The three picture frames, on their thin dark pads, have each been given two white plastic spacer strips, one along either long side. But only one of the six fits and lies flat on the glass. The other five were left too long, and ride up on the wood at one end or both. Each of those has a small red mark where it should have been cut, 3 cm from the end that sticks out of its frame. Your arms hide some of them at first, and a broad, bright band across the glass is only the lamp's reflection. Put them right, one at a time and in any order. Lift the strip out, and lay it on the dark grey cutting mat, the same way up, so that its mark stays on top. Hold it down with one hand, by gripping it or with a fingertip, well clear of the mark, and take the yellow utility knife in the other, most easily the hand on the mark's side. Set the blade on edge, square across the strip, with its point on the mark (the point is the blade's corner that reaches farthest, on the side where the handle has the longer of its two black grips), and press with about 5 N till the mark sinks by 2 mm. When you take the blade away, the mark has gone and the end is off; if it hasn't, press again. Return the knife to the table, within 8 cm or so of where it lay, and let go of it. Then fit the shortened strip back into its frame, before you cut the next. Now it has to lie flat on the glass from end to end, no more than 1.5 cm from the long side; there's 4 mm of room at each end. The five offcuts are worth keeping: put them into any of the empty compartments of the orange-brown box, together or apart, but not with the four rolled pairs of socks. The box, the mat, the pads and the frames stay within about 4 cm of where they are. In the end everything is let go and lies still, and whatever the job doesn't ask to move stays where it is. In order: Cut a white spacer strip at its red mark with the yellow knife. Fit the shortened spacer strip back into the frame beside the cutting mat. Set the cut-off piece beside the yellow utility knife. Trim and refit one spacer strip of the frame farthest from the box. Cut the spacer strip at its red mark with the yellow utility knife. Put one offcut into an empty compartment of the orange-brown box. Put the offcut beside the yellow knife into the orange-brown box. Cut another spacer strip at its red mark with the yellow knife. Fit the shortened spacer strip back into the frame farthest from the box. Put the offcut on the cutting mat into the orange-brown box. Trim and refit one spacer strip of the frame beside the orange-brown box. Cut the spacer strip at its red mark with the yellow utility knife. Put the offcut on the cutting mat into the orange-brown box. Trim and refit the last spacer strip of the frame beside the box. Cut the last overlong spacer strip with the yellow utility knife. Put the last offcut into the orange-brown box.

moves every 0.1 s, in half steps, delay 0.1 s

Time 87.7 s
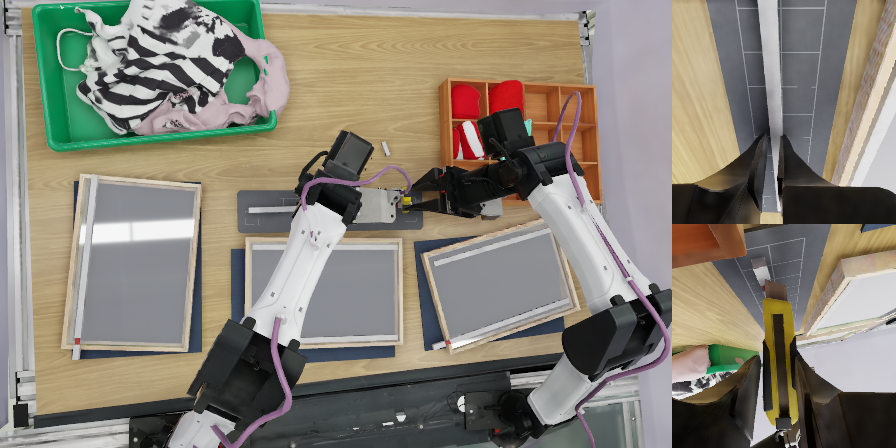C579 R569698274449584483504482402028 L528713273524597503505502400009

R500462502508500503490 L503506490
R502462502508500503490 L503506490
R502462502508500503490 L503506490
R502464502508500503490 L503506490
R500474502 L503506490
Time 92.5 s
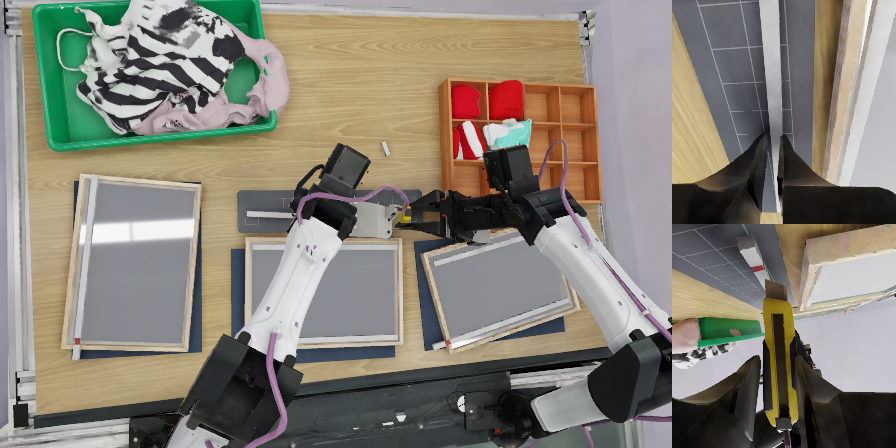C579 R565696266433574491497486401028 L527713269525597503498504400009

L490506475490498503492
L490506475490498503492
R506502506 L490506475490498503492
R509502511500502500490 L490506475490498503492
R509502511 L490506475490498503492
R509502511 L490506475490498503492
R507502509 L490508475490498503492
R505506508 L490506475490498503492
R505510508 L490506475490498503492
R505512508498502500490 L490506475490498503492
R507516509 L490506475490498503492
R507520509496502498490 L490506475490498503492
R508522507 L490506475490498503492
R508522507 L490506475490498503492
R508522507 L490506475490498503492
R508522507 L490506475490498503492
R508522507 L490508475490498503492
R508522507 L490506475490498503492
R508520507 L490506475490498503492
R506516506 L490506475490498503492
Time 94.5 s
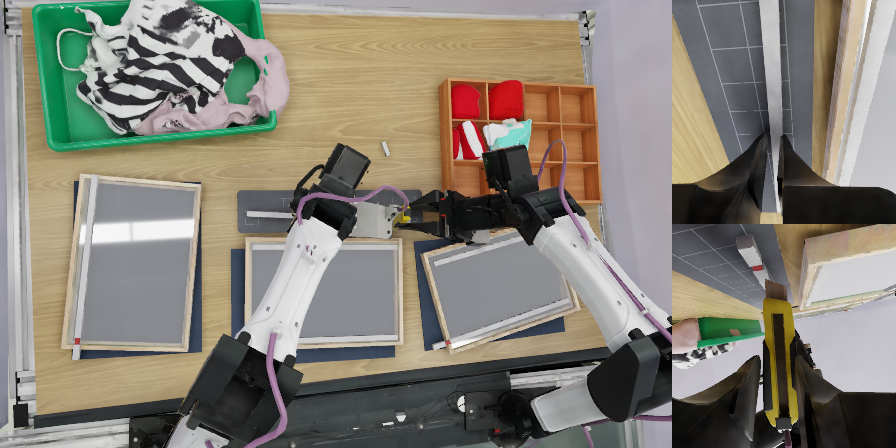C579 R565697265433573490497484401028 L527713269525597503497504400009

R506508506 L490506475490498503492
R504500506 L490506475490498503492
R502498506 L490506475490498503492
R502498504 L492506475490498503492
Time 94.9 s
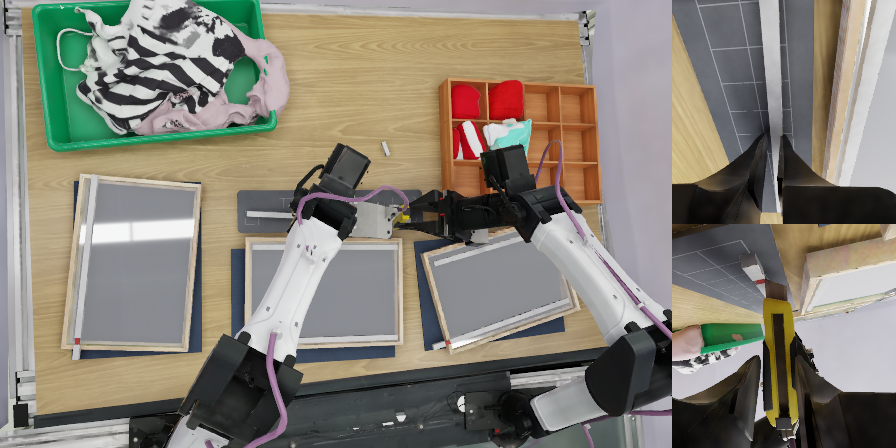C579 R565698266433574490496483402028 L527713269525597503497504400009

R502498504 L490506475490498503492
R502498504 L490506475490498503492
R502498504 L492506475490498503492
R502498504 L490506475490498503492
R502498504 L490508475490498503492
R502498504 L490506475490498503492
L490506475490498503492
L490508475490498503492
L490508475490498503492
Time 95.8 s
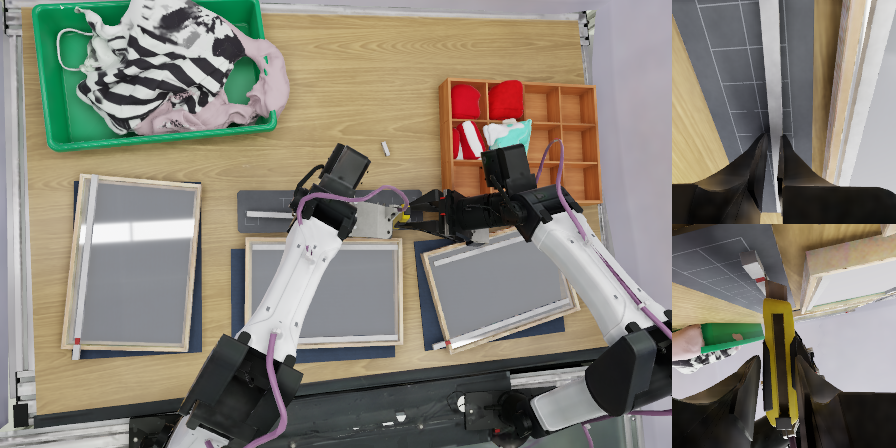C579 R566698266433574490496483402028 L527713269525597503497504400009

R500496502 L490506475490498503492
R500490502504500500490 L490506475490498503492
R500490502 L490506475490498503492
R500490502 L490506475490498503492
R502490504 L490506475490498503492
R505490508 L490506475490498503492
R505490508 L490508475490498503492
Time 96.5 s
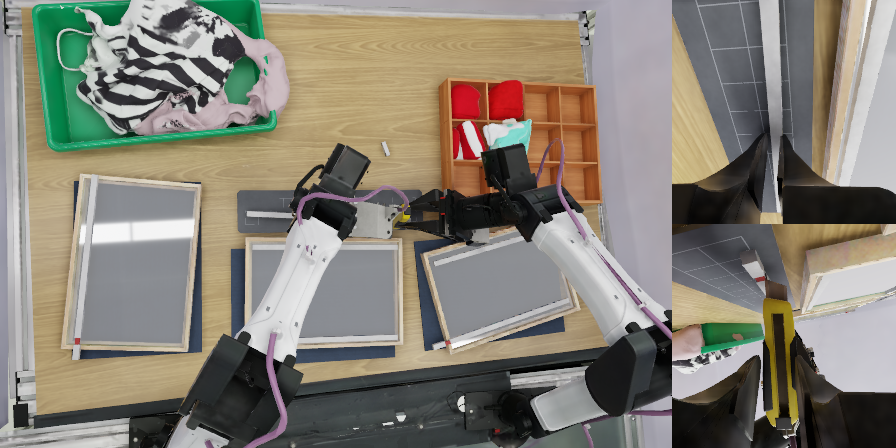C579 R566698266433574490496483402028 L527713269525597503497504400009

R504492506 L490506475490498503492
R500502494498500500490 L490506475490498503492
R495508486 L490506475490498503492
R495512486 L490506475490498503492
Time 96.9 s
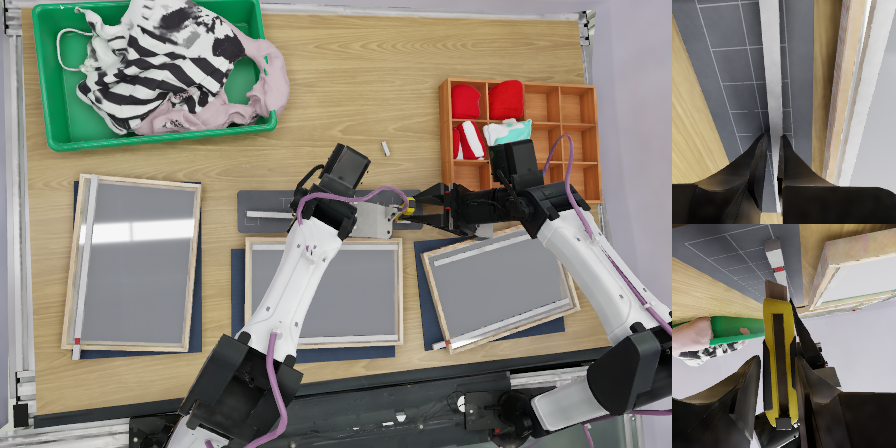C579 R567696269433574493495486401028 L527713269525597503497504400009

R495514486494498500490 L490506475490498503492
R495514484494498500490 L490506475490498503492
R495514482492498499490 L490506475490498503492
R495514482492498499490 L490506475490498503492
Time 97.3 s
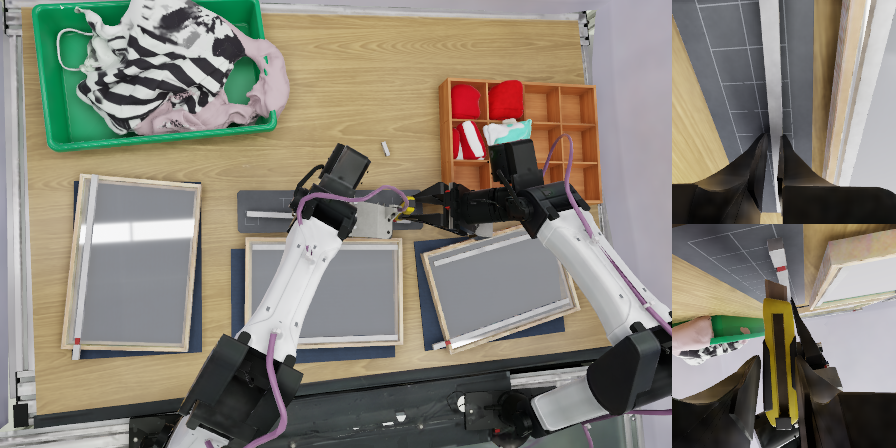C579 R567696269433574494495487401028 L527713269525597503497504400009

R497514482492498499490 L490506475490498503492
R497514482492498499490 L490506475490498503492
R497512482494498500490 L490506475490498503492
R497510484494498500490 L490506475490498503492
R497508486494498500490 L490506475490498503492
R497502492 L490506475490498503492
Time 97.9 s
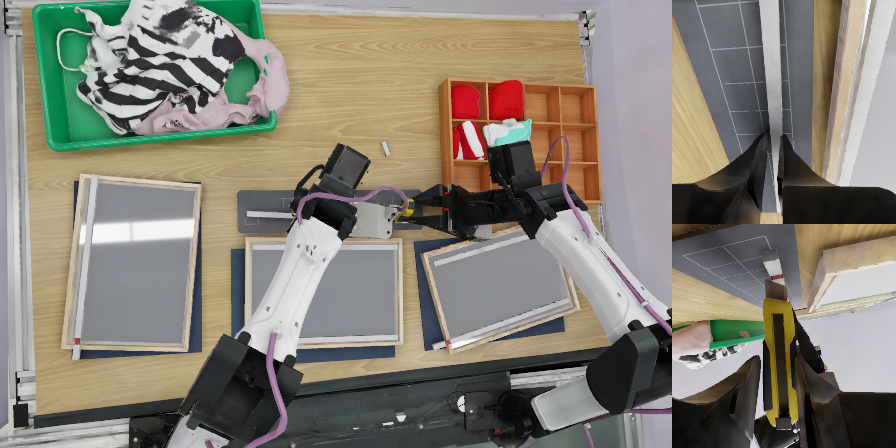C579 R567698268433574492494485401028 L527713269525597503497504400009

R498502494 L490506475490498503492
R500500494 L490506475490498503492
R500500494 L490506475490498503492
R500500496 L490506475490498503492
L490506475490498503492
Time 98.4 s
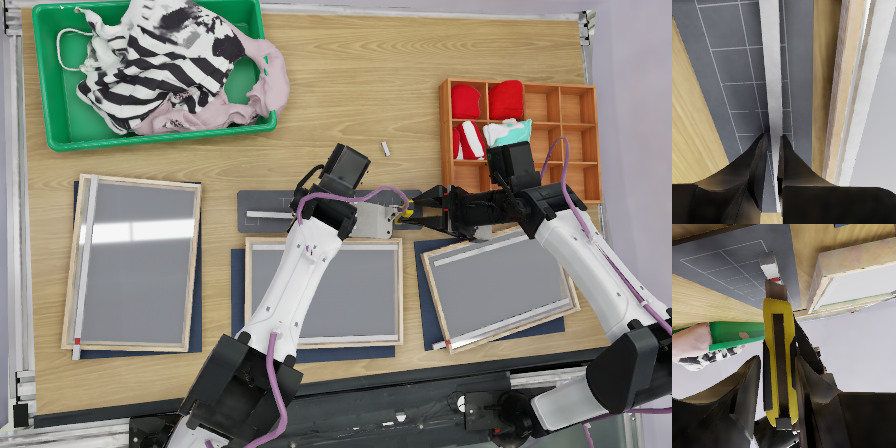C579 R567698268433574492494484401028 L527713268525597503497504400009

L490506475490498503492
L490508475490498503492
R498492498502500500490 L490506475490498503492
R498486500 L490506475490498503492
R498486500 L490506477490498503492
R498486500 L490506475490498503492
R494486494502498502490 L490506477490498503492
R491486489 L490506477490498503492
R491488489 L492506475490498503492
R491488489 L490506477490498503492
R493486489 L490506477490498503492
R493490489 L490506477490498503492
R493492489 L490506477490498503492
R493496489500496500490 L490506477490498503492
R493498491 L490506477490498503492
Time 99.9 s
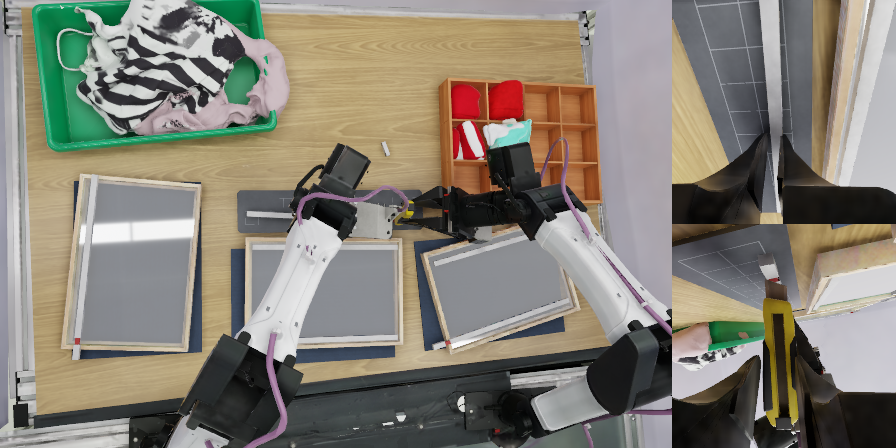C579 R567698268433574492495484401028 L527713268525597503497504400009

R493498491 L490506477490498503492
R493498491 L492506477490498503492
R493498491 L492506477490498503492
R493498491 L490506477490498503492
R493498491 L490506477490498503492
R495498492 L490506477490498503492
R495498492 L490506477490498503492
R495498492 L490506477490498503492
R496498494 L490506477492498503492
R498498494 L492506477492498503492
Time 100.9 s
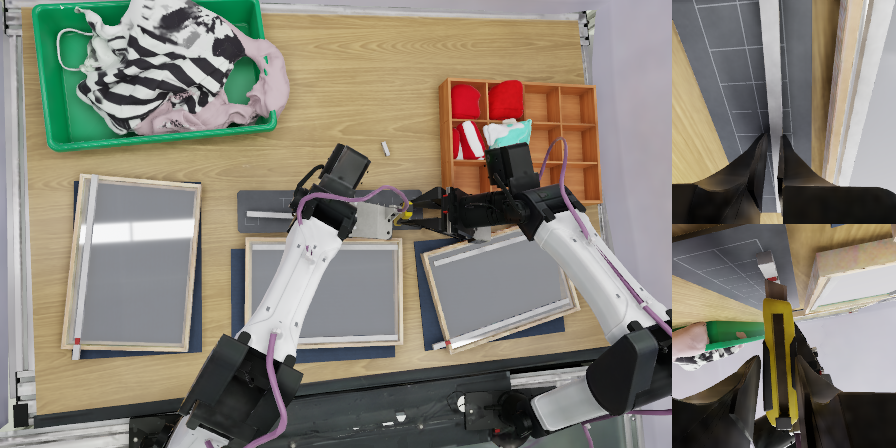C579 R566698267433574492496485401028 L527713268525597503497504400009

R500500496 L492506477490496503492
L490506477490496503492
L490506477492496503492
R502494498 L492506477492498503492
R500488498500502500490 L490506477492496503492
R502490498 L490506477490496503492
R502490500 L490506477490496503492
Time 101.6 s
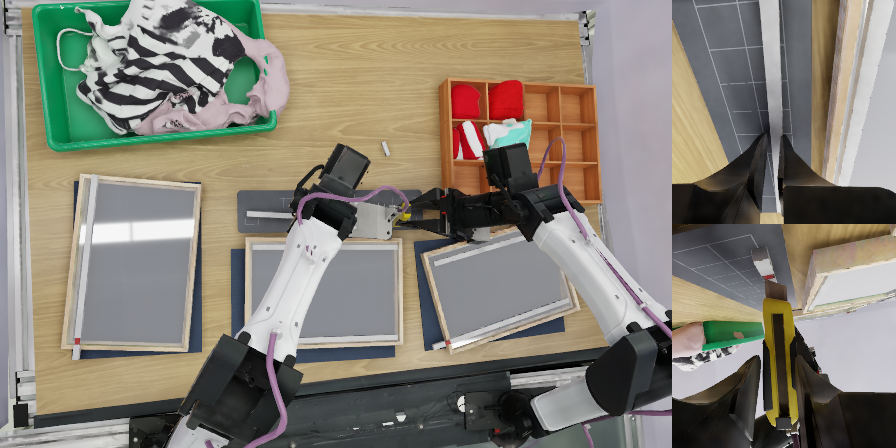C579 R566698266433574490497483401028 L527713268525597503497504400009

R507490511506504502490 L490506477492496503492
R511488521512506503490 L490506477492496503492
R510488527514506503490 L490506477490496503492
R510486529514506505490 L490506477492496503492
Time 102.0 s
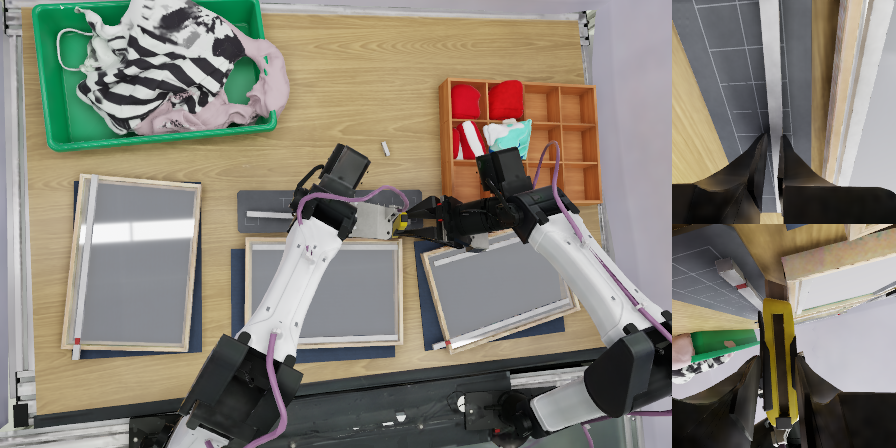C579 R565698262435574485498478402028 L527713268525597503497504400009

R510488531514506503490 L490506477492496503492
R510490531514506503490 L490506477490496503492
R510494531512506503490 L490506477492496503492
R510496531512506503490 L490506477492496503492
R510496531512506503490 L492506477492496503492
R510496531512506503490 L490506477490496503492
R510496531512506503490 L490506477490496503492
R510496531512506503490 L490506477492496503492
R510496531512506503490 L490506477492496503492
R506496526512504503490 L490506477490496503492
R506496522510504503490 L490506477490496503492
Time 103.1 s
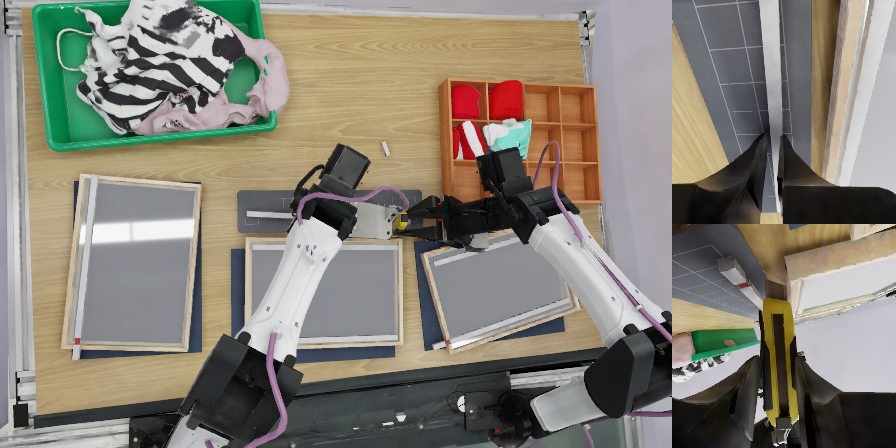C579 R565698263434574486498480402028 L527713268525597503497504400009

R507496517506504502490 L492506477492496503492
R503498510 L490506477492496503492
L490506477490496503492
L490506477490496503492
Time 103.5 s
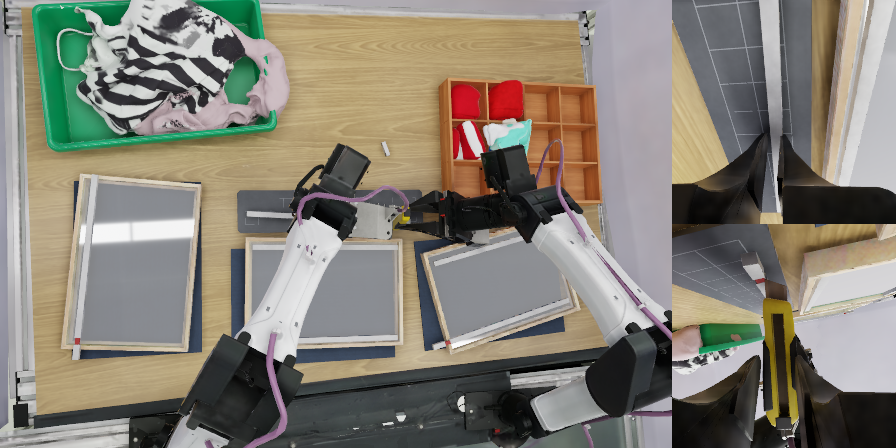C579 R566698265433574489497483401028 L527713268525597503497504400009

L490506477490496503492
R498492500502500500490 L490506477490496503492
R498486500 L490506477490496503492
R498486500 L492506477492496503492
R498486500 L490506477492496503492
R500486502 L492506477490496503492
R502486506504500500490 L492506477490496503492
R502488506 L490506477490496503492
R502492504 L490506477490496503492
R502498504 L490506477492496503492
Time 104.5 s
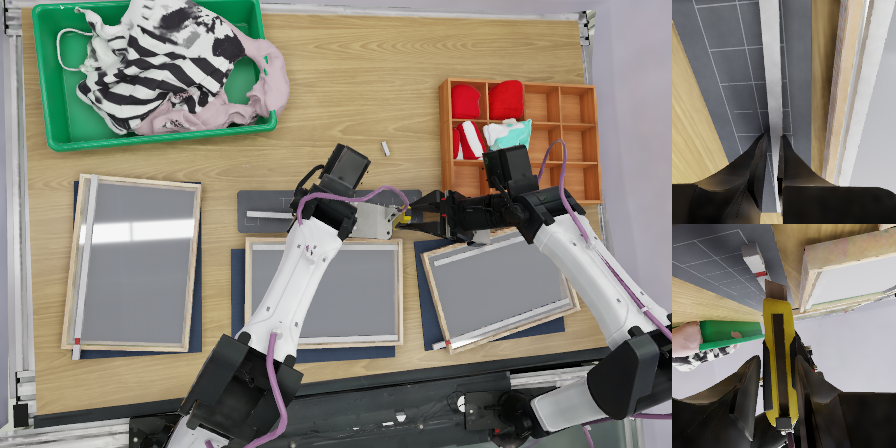C579 R566697265433574490497484401028 L527713268525597503497504400009

R502502504 L490506477490496503492
R502504504 L490506477490496503492
R502506504498500500490 L492506477492496503492
R502506502 L492506477492496503492
R502506502 L490506477490496503492
R502506502 L490506477490496503492
R502506502 L490506477490496503492
R502506502 L492506477492496503492
R502506502 L492506477490496503492
R500506502 L490506477490496503492
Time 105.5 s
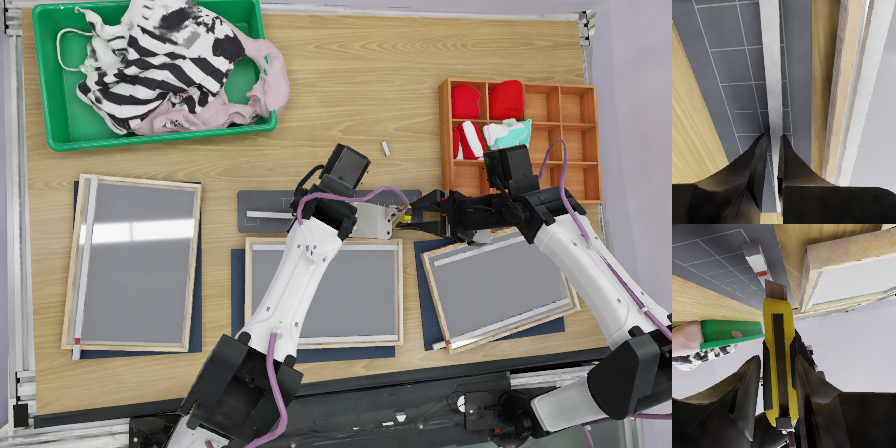C579 R566697266433574491496484401028 L527713268525597503497504400009

R500506500 L490506477490496503492
R500508500 L492506477490496503492
R500510498 L490506477490496503492
R500510496 L490506477492496503492
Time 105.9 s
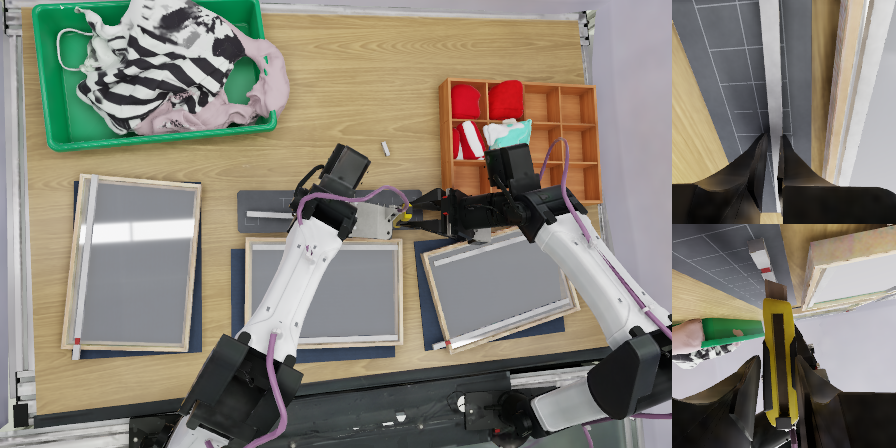C579 R566697266433574491496485401028 L527713268525597503497504400009

R500506496 L490506477490496503492
L490506477490496503492
L492506477490496503492
L490506477490496503492
R502500498 L490506477492496503492
R504500498 L490506477490496503492
R502500498 L492506477490496503492
R502500498 L490506477490496503492
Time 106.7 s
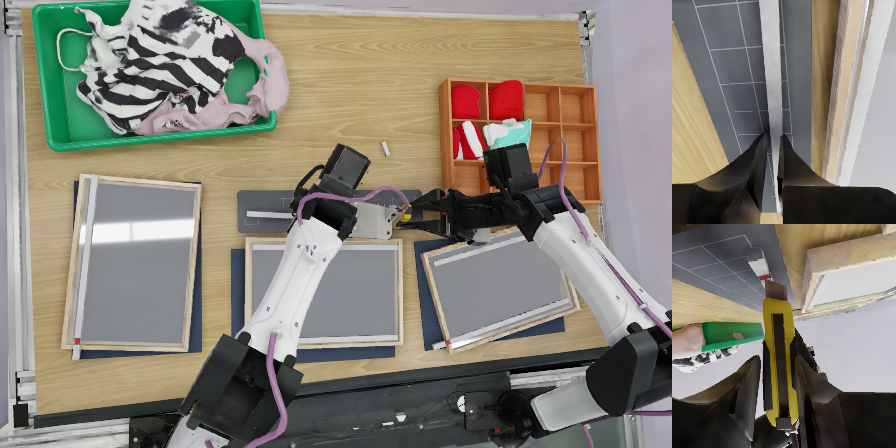C579 R566697266433574490496483401028 L527713268525597503497504400009

R500502498500502500490 L490506477490496503492
R500504498 L492506477492496503492
R500506498 L490506477490496503492
R502508498500500498490 L490506477490496503492
R502510498 L490506477490496503492
R502510500500500498490 L490506477490496503492
R502510500 L490506477490496503492
R502510500 L490506477490496503492
R502510500 L490506477492496503492
R502512500 L490506477490496503492
R502510500 L490506477490496503492
R502510500 L490506477490496503492
R502510500 L492506477490496503492
R502510500 L490506477490496503492
R502510500 L490506477490496503492
R502510500 L490506477490496503492
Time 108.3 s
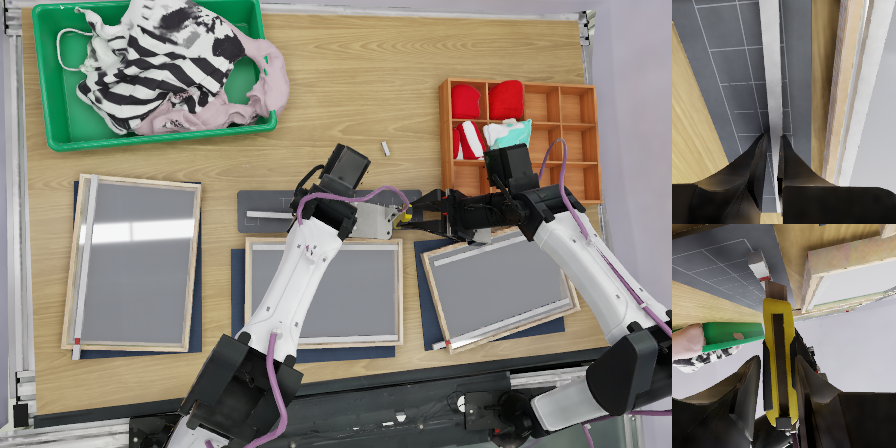C579 R566698266433573490496483402028 L527713268525597503497504400009

R502510498 L492506477492498503492
R502508498 L492506477492498503492
R502508498 L492506477492498503492
R502508500498500496490 L492506477492498503492
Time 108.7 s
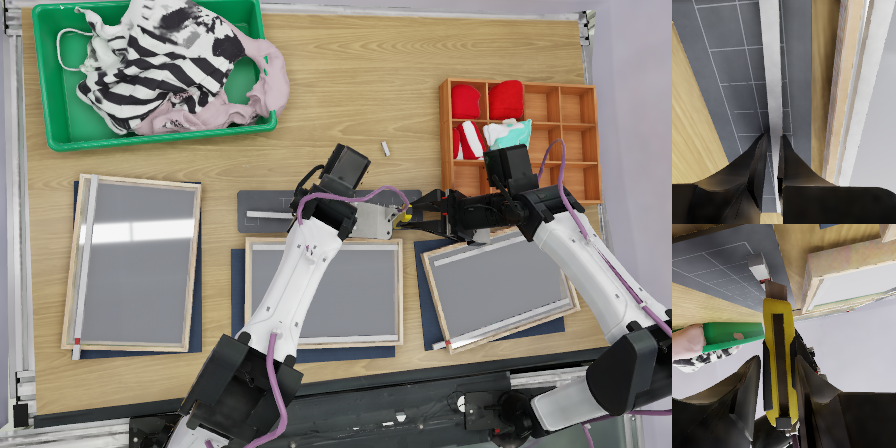C579 R566698266432573490496483402028 L527713268525597503497504400009

R502506498 L490506477492498503492
R504506498498502494490 L492506477492498503492
R504506498498502494490 L492506477492498503492
R504508498499502492490 L492506477492498503492
R504508498498500494490 L492506477492498503492
R506508498498500494490 L490506477492498503492
R506506498498502494490 L492506477492498503492
R504506498498502494490 L492506477492498503492
R504506498498500494490 L492506477492498503492
R506506498498502494490 L492506477492498503492
R506506500498502494490 L492506477492498503492
R506506498498502494490 L490506477492498503492
R506506498498502494490 L492506477492498503492
R506506500498502494490 L492506477492498503492
R506506498498502494490 L492506477492498503492
R506506498498502494490 L491506479492498503492
R504498500500500494490 L492506477492498503492
R502490500504500496490 L490506477492498503492
R502478502506500496490 L492506477492498503492
R500468504510500499490 L490506477492498503492
R500460504512500501490 L492506477492498503492
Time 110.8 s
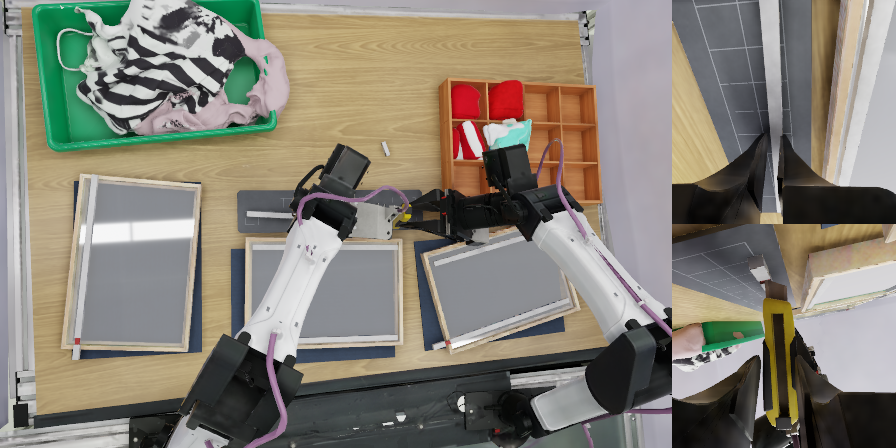C579 R566698266432573490496483402028 L527713268525597503497504400009

R500452506514500501490 L492506477492498503492
R498452506512500503490 L490506477492498503492
R496452506512500507490 L492506477492498503492
R492452503509500509490 L492506477492498503492
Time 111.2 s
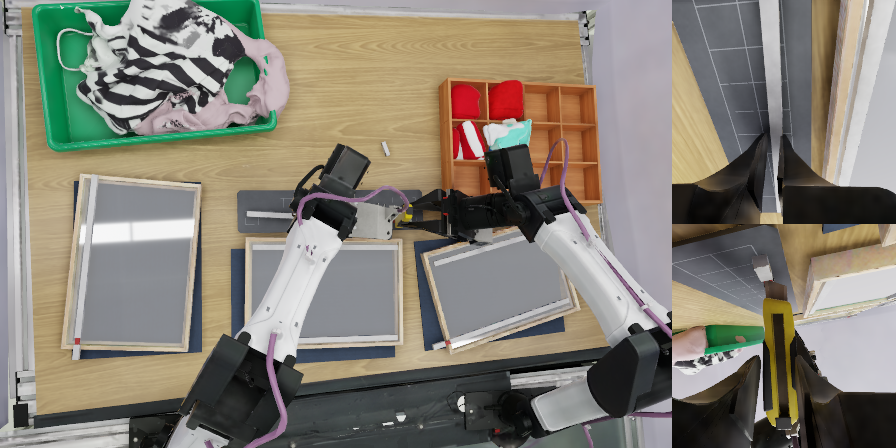C579 R567698266435575491495485401028 L527713268525597503497504400009

R492452503509500511490 L492506477492498503492
R492452503509500511490 L490506477492498503492
R490452503509500511490 L492506477492498503492
R488454501507500513490 L492506477492498503492
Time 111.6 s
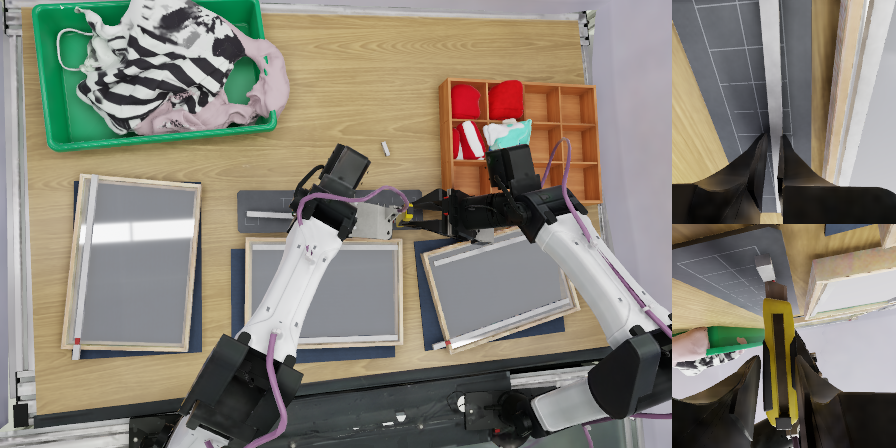C579 R568698267436577493495486401028 L527713268525597503497504400009

R488458501505498514490 L489506479492498503492
R488470499501498512490 L490506477492498503492
R488482499499498510490 L492506477492498503492
R490488499499498508490 L492506477492498503492
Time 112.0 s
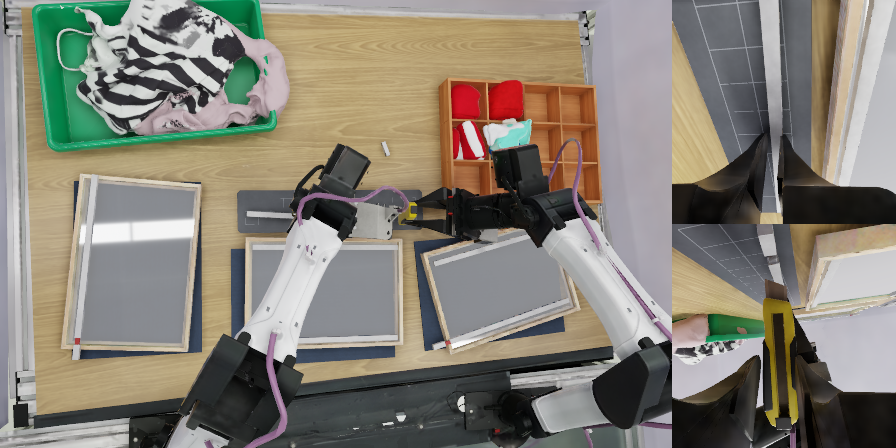C579 R567694267435575495495489401028 L527713268525597503497504400009

R492492501500498506490 L492506477492498503492
R496494502 L489506479492498503492
R498496502 L492506477492498503492
R498498504 L492506477492498503492
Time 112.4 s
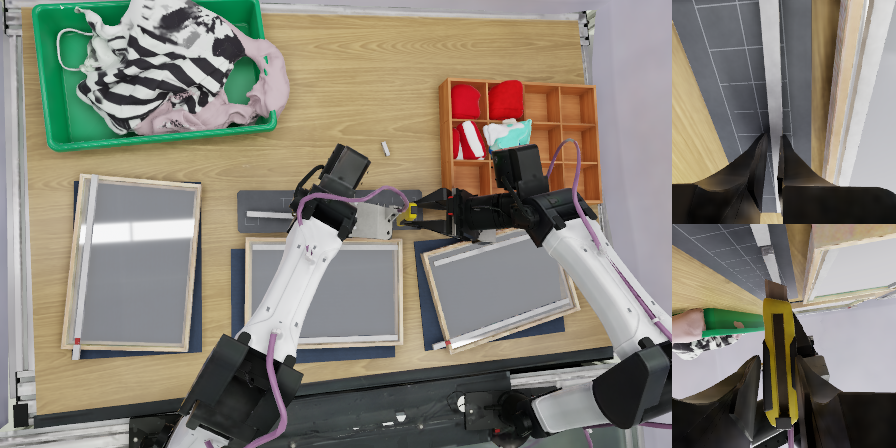C579 R566693267432573494496488401028 L527713268525597503497504400009

L490506477492498503492
L492506477492498503492
R500506500 L492506477492498503492
R500506498 L492506477492498503492
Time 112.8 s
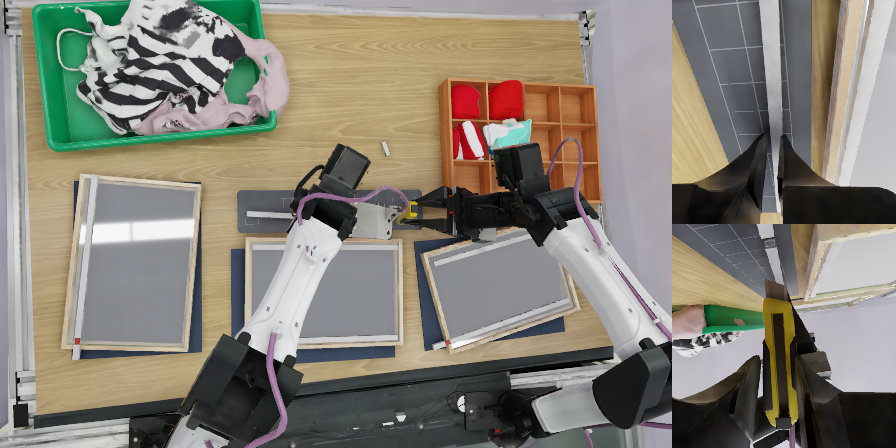C579 R566692267432573495496489401028 L527713268525597503497504400009

R500506498 L492506477492498503492
R500506498 L490506477492498503492
R500506498 L492506477492498503492
R500506498 L492506477492498503492
R500506498 L491506479492498503492
R500506498 L489506479492498503492
R506500502 L492500477492498503492
R510494505498504498490 L492494477492498503492
R515482513500502496490 L492478477492498503492
R520472523505502492490 L492462477492498503492
R519462537519494485490 L484442475492492503492
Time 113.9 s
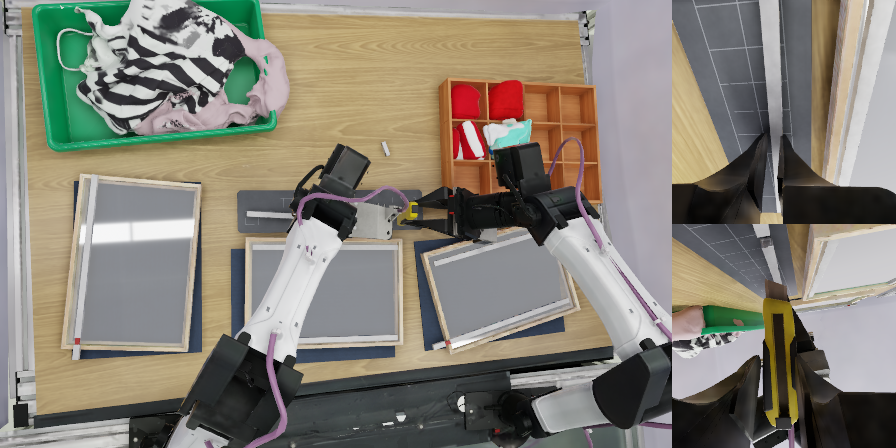C579 R566690267432573494496488401028 L527713268525597502497503400009

R517468543528484478490 L478420476494486502492
R507484547542470467490 L467406488502470500492
R495502548553456458490 L456394497510458499492
R483516545562444448490 L440394500516438497492
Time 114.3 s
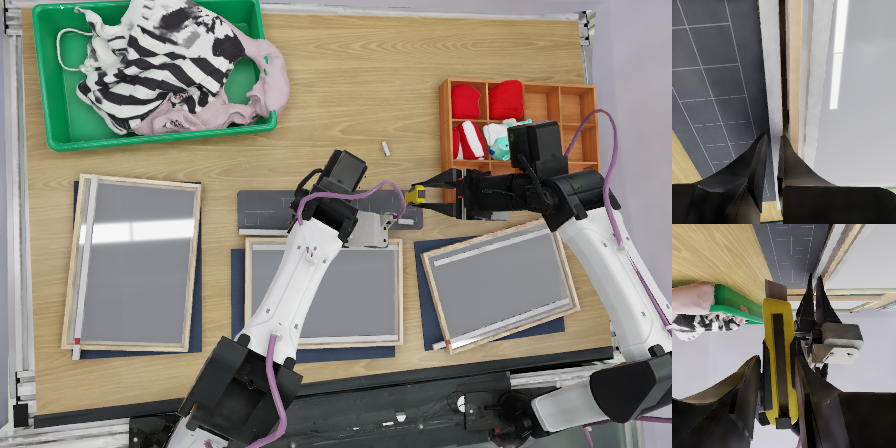C579 R567682275438578502503505400028 L524711261521598492501492400009

R469520542568436443490 L415406488516420499492
R469522546572432439490 L395430481514404503492
R474522554574434437490 L391446485516396505492
R480522563575434433490 L392452493520394505492
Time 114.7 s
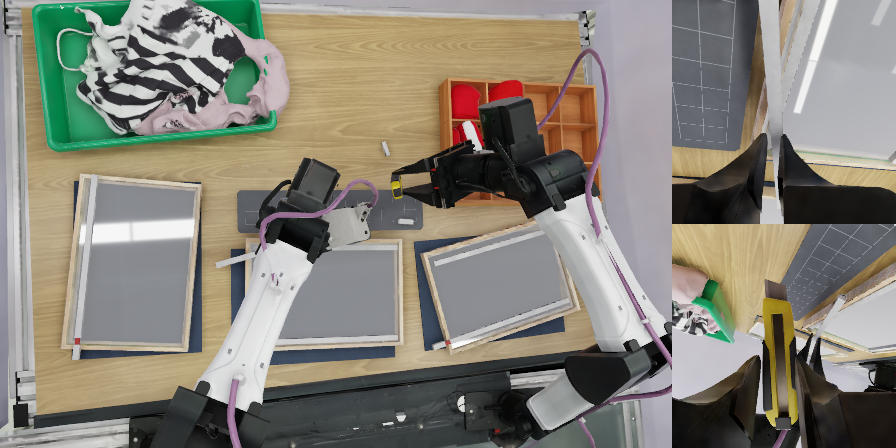C579 R559682281454588512536531412028 L511704253519598497534490406009

R481520567573436431490 L394454499522392505492
R479518571573436429490 L394452501524392506492
R479516573573438425490 L394454501524392508492
R479518577574440421490 L390456498524396508492
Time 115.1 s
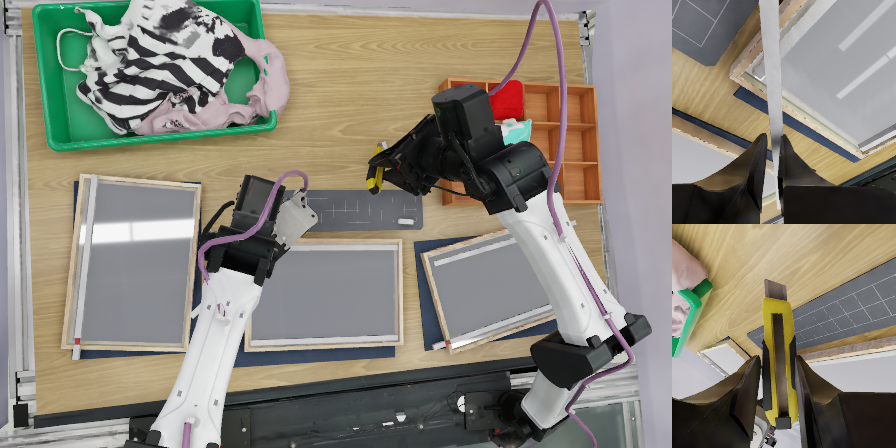C579 R551684288471591531571542443028 L495702246513599503574492434009

R478520583574442419490 L388460496522400507492
R476530591571450423490 L394468497522414507492
R473538598569456427490 L400476499521426509492
R477550597560468440490 L421486505521448509492
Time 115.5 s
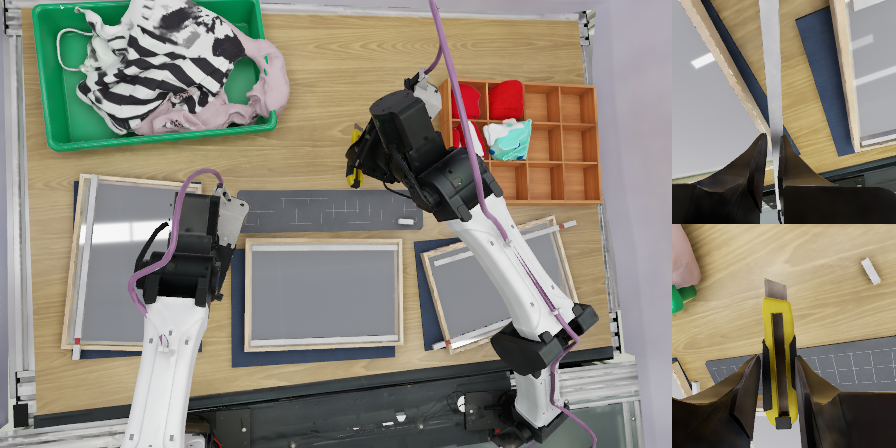C579 R543689295487586550595525481028 L479701239507600506596495473009

R481556595554476450490 L435494514521462509492
R488556581542488467490 L454500525524476508492
R493554574536496478490 L466500534526486508492
R498548560529502490490 L471496536525490510492
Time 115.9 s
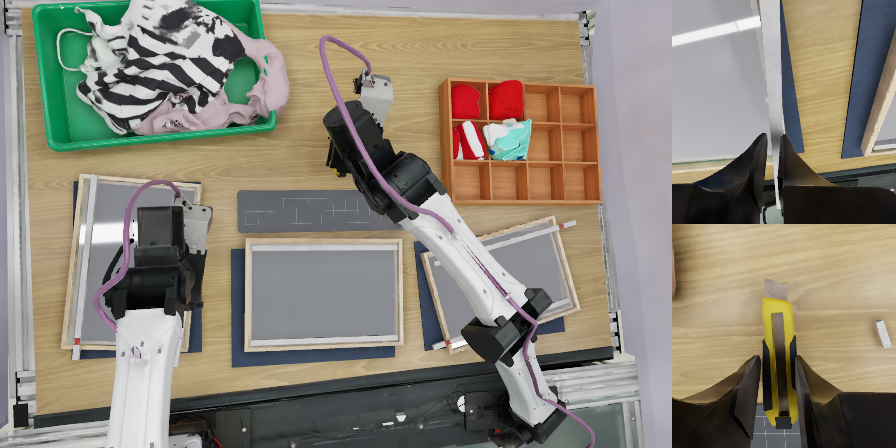C579 R539702302496579561600506500028 L473704235506600506599494489009

R501550546524506494490 L471492536523490512492
R504544536520506495490 L469484536523490512492
R502528536520506497490 L469480536521490513492
R500506536520506499490 L470478534521490513492
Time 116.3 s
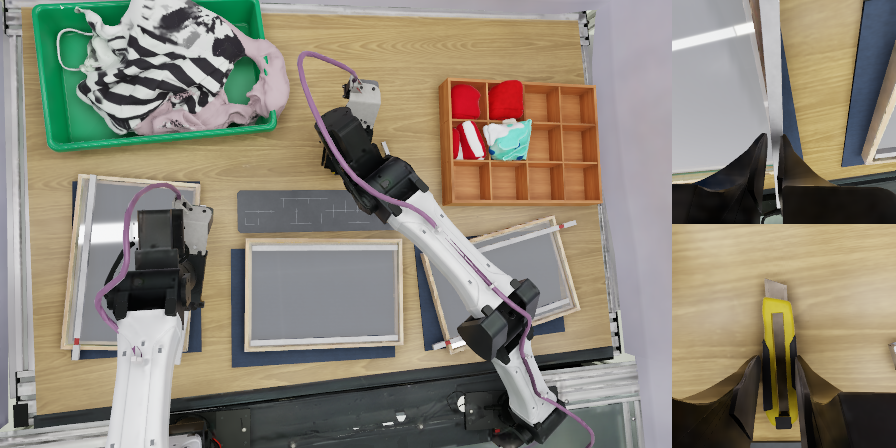C579 R538711304497577564600502502028 L473706236507599507599493489009

R502500534520508499490 L470478534521490513492
R506502528516508497490 L468478534521490513492
R508504525514508497490 L468478534521490513492
R508500525514508497515 L470478532519490513492
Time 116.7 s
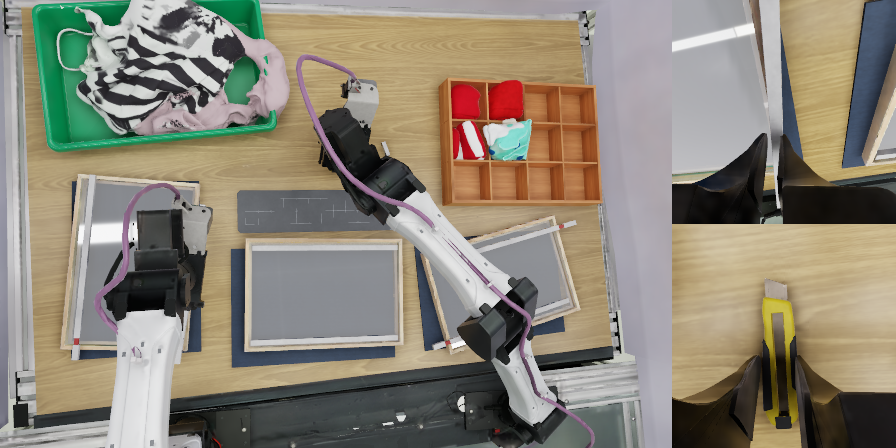C579 R537712306496575566600504502028 L473706236507599509599494490009

R508502525512508497515 L478482527515492511492
R510500523512508495515 L491488517510496505492
R510502523512508495500 L503494510
R509502521510506497500 L510496505
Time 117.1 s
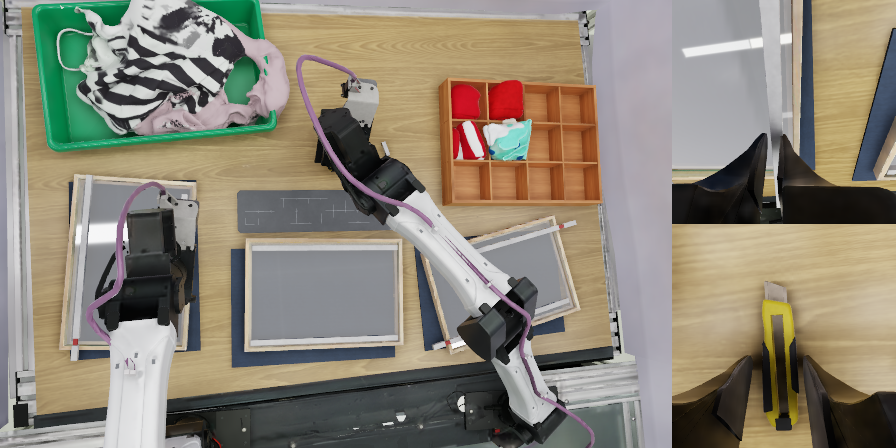C579 R537712307497574567600504501042 L468704239499599516600502494009

R507502515508504497500 L510496503
R505504508 L508496503
R506506502 L508496503
R504504498 L508496503
